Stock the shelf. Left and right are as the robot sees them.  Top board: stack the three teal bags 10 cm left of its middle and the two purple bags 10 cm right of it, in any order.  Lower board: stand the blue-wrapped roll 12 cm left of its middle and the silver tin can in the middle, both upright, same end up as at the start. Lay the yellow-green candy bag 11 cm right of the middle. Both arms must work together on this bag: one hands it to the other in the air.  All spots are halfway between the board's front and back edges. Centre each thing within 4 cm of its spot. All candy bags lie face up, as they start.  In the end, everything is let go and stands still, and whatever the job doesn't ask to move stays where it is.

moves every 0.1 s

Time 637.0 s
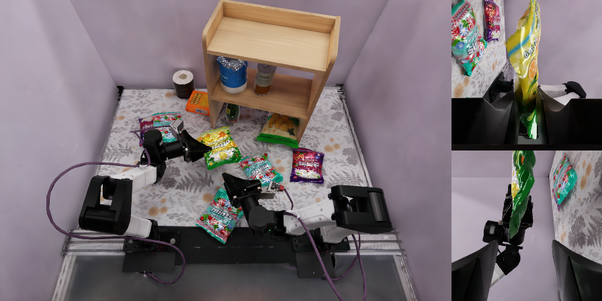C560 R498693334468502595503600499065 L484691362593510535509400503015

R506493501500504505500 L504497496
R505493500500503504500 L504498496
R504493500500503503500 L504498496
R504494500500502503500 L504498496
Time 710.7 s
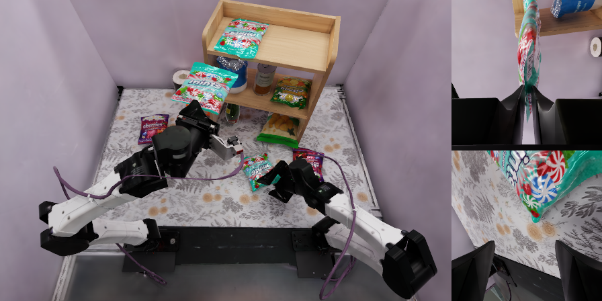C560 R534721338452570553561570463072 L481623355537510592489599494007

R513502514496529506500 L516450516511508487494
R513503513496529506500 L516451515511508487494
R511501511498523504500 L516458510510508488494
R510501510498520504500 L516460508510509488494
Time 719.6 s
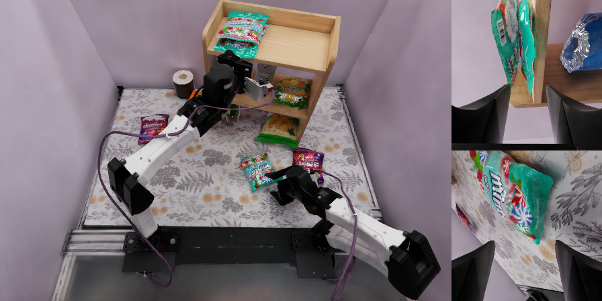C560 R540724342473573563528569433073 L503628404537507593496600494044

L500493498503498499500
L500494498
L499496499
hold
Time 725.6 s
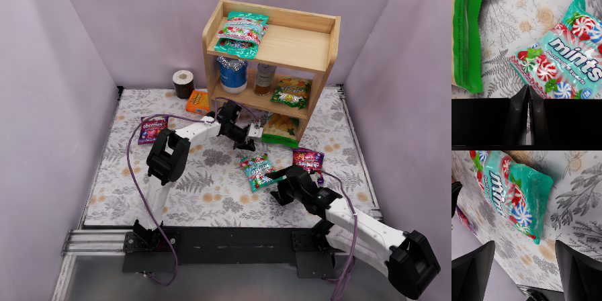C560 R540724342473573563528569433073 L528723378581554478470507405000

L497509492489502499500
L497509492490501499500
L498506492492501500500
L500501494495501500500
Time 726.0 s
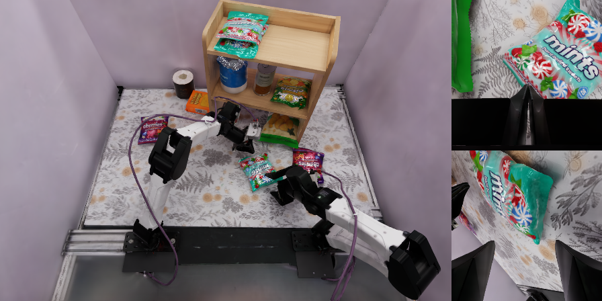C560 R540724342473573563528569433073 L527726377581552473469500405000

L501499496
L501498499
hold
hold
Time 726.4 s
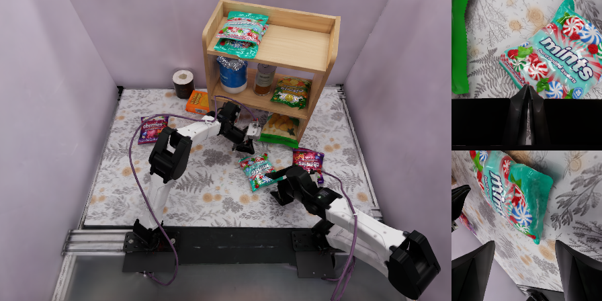C560 R540724342473573563528569433073 L527725376581551472469497405000

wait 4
R498509502500502500500 L503510499501501500500
R497518505500504500500 L506519497501503500500
R496521508500504500500 L506526497
R496521511501503501500 L505529498
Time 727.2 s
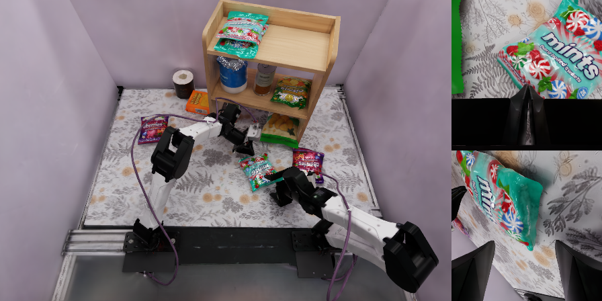C560 R540730342476576561529565430073 L527730376581551471469496405000

R496510513503503502500 L504525498502502499500
R495502515505503504500 L503524496503502499500
R496502513505502503500 L501523493
R497501514506502503500 L500521491
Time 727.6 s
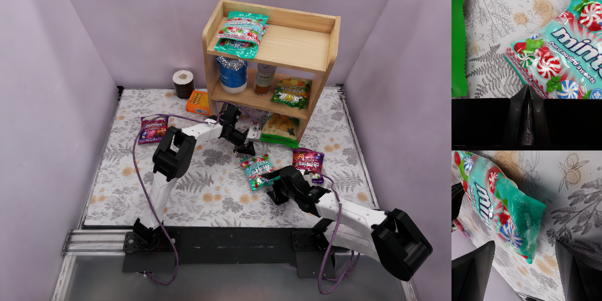C560 R538732345475574563527568431072 L529732378582550473469500405000

R497501516507502503500 L499518490
R497501517507501503500 L498517490498502502500
R496499519508501503500 L498515490
R496497519509500502500 L499512491
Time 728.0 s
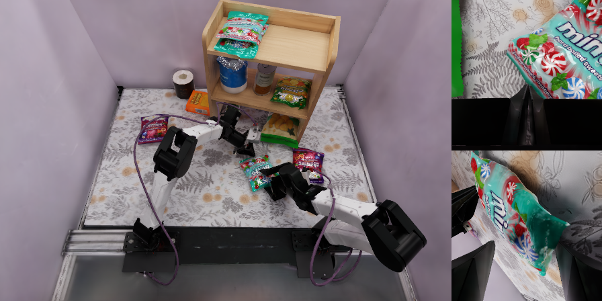C560 R536731350473570566524572435073 L529734378582550472468500405000

R498492513508500502495 L499509491
R500486507507501502495 L499507491
R502479503509501503484 L499500492
R502472501513501505487 L500495493
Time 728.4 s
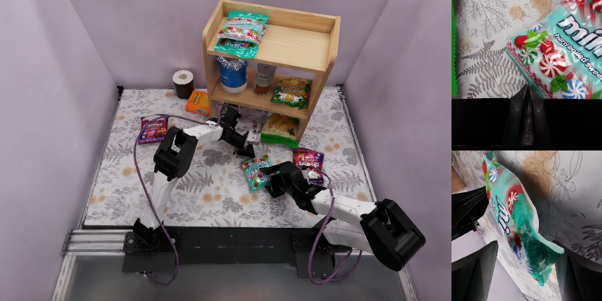C560 R535728352471565570523576439061 L528735377582550472468499405000

R503471501516502505479 L499485495
R504474501517502505486 L500476496
R502477502516502505481 L500465499
R501477503515501505489 L501454503
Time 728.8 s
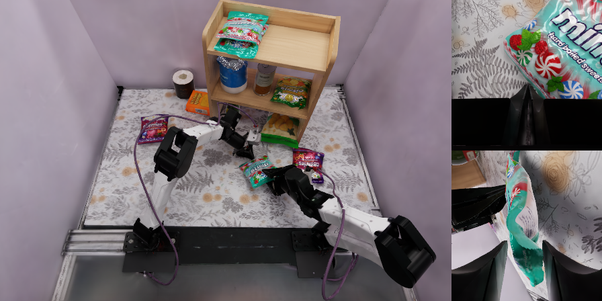C560 R536723351469555577520583448038 L527735375580552469467494406000

R501479503513502505460 L501444506503500498500
R500481502511501504465 L501439508504500497500
R500489500508501502475 L500445508505500497500
R501484500507501502478 L499443509506500497500
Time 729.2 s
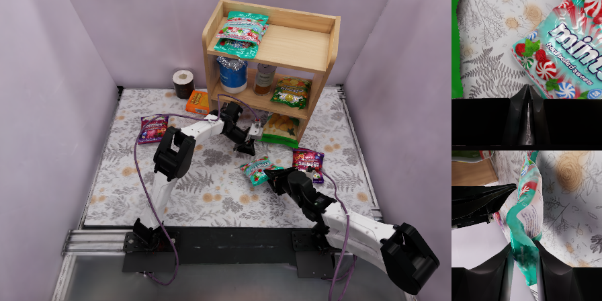C560 R537720350469549581518587454022 L528727375579552468467491406000

R501476499507501503479 L498442510506500496500
R501472499507501503480 L499444512507500496500
R500472499506501503480 L502446517510499494500
R499475501505501502490 L505450520512499492500
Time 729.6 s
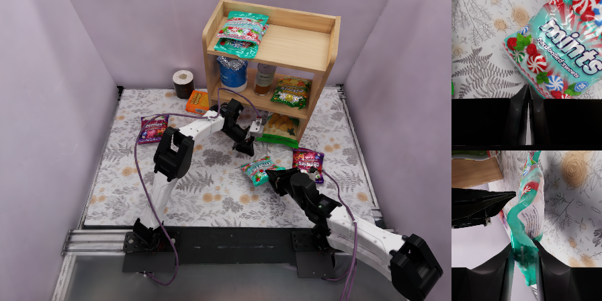C560 R538716349468547582517588456021 L526723372576554463467484407000

R498476503505501502490 L506454522513499491500
R498474503506501503490 L506455522514499491500
R497473503506501504490 L506455523514499490500
R497472504507501504490 L506456524514499490500
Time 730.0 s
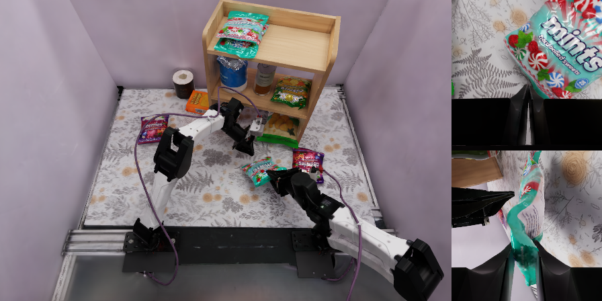C560 R538715348469548582518588455021 L526722372576554463467483407000

R497474505507501504490 L506456524514499490500
R497477506506501504490 L506457524514499490500
R496478506506501504490 L507458524515499490500
R496478506506501504490 L507460524515499490500
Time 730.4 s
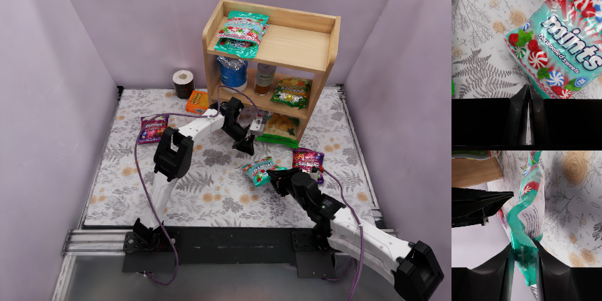C560 R539714347469548582519587455021 L526721372575554463466483407000

R495477506507501504490 L507460524515499490500
R495477507507501505490 L506462523514499490500
R496479506507500505490 L505467520512499491500
R497483505505500504490 L501478514508499494500
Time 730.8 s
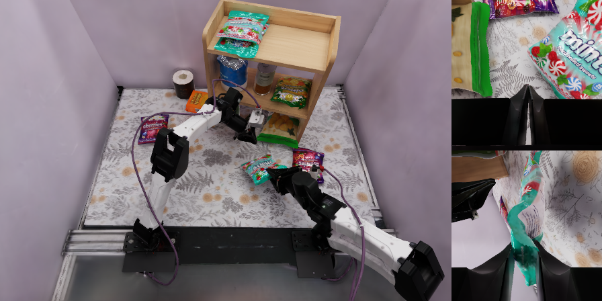C560 R538711348468545583517589458021 L528708380582550473467503406000

R498488504504500503490 L497500497
R498493503502500502490 L498520486492501505500
R499497502 L498526485490501506500
L498525485490501506500
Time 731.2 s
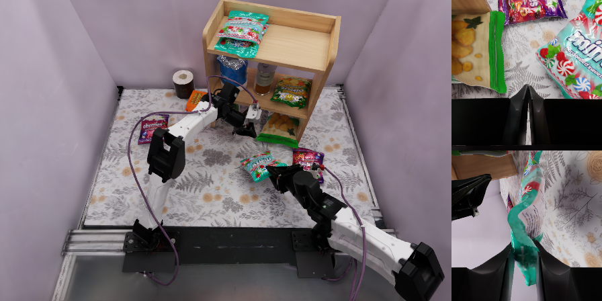C560 R537708349467542585515591461021 L528705382583549475468506405000

R500502500 L498523486491501506500
R500503500 L499520490493501505500
R500502500 L499515494495500503500
L498508499
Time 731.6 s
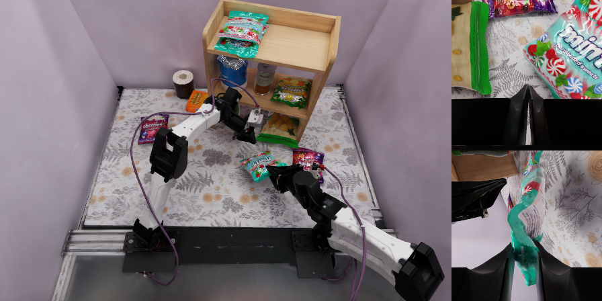C560 R537708349467541585515591461021 L527711378581551470467498406000

hold
L500497503
L500496503
L500496503
L500496503
L500496503
L501496503
L501496502
L501496502
R497491499502500500490 L491496504502498502514
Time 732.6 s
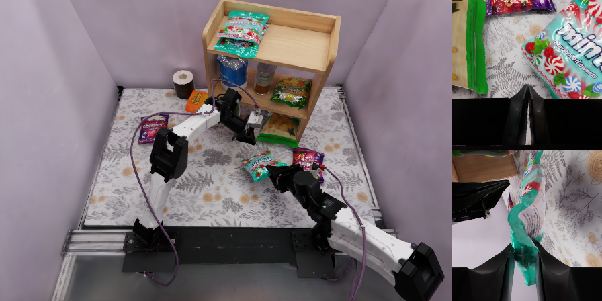C560 R537708349467541585514591461021 L527711378581551470467497406000

R494482500504499501490 L481496505503497504510
R490468501506500502490 L468496507505495508520
R488461502507500501490 L455496508506493511510
R489462502507501501490 L451494508508493512508
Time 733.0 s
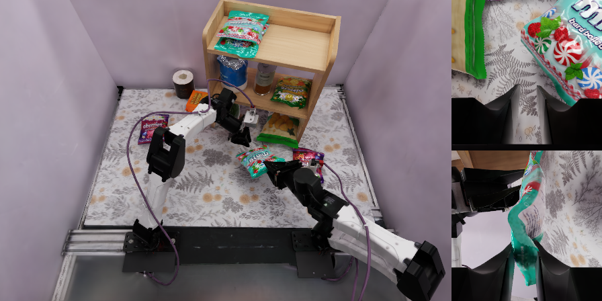C560 R533697350463534587512594468021 L521713380579555473471495404021

R492464503506502500490 L449491507509494513511
R494467504506504499490 L449492506509495513510
R493466505506504499490 L447496505508495514507
R492462506507504499490 L444501505506495515511
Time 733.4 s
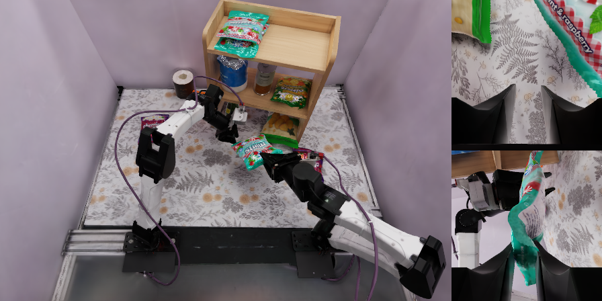C560 R529684351463527589509596475020 L508711383576562482478498402032

R492461506507504499490 L443502507505495516511
R492461506508504499490 L444502507505496516508
R492461506508504500490 L444504507504497516512
R492461506508505500490 L445502508504497516511
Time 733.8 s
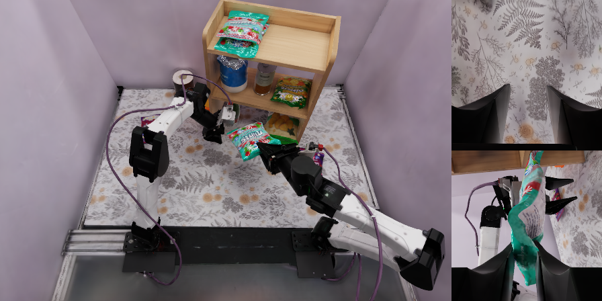C560 R525671353464519591508598483020 L493713387570571487484498401048

R492458507508505501490 L446501508504497516508
R491454507509505502490 L446500510504498517511
R491453507509505502490 L447500512505498517510
R491453506509505502490 L447501514504499517508
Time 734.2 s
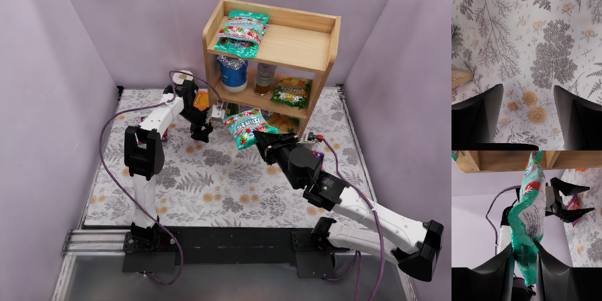C560 R521659355465512593506599489020 L481713391563577492489499401062

R490454505509504502490 L446507512502499518511
R491454505509504502490 L445510511500499519511
R491454506509504503490 L445515510499499520508
R490454506509504503490 L444517508498499520511
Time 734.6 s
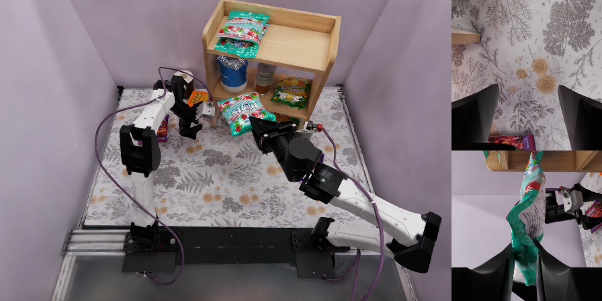C560 R518645357467503595504600498020 L468713397554584498493502400073

R490454506509504503490 L444515508498499521511
R490454506509504502490 L444513509498499521508
R491454508509505502490 L444512509498499521505
R491454509509505502490 L443513508497500521500
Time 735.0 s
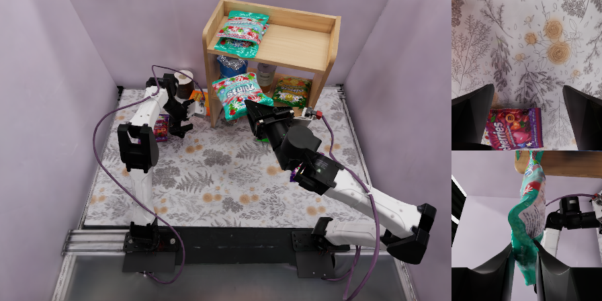C560 R513628361471492595500600508020 L453717403540592500497502400086

R491456510508504503490 L442513506496500521500
R491457511508504502490 L442512506496500521500
R491457511508504502490 L442512505496499521500
R492457513508504502490 L443511504496499521500
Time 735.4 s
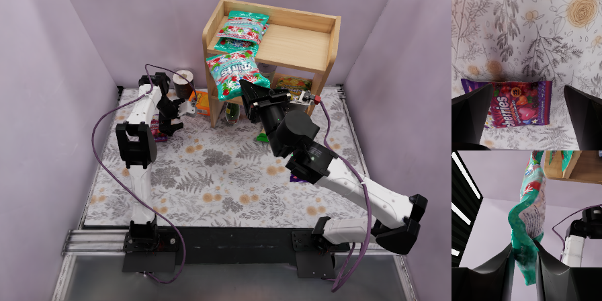C560 R510614365475483595498599517020 L439720408527596502501502400087

R493461512508504502490 L445510503496500520500
R495466512507504502490 L450509502496500519500
R496473510506503501490 L455507499495501517500
R497478508505503500490 L462506498495501516500
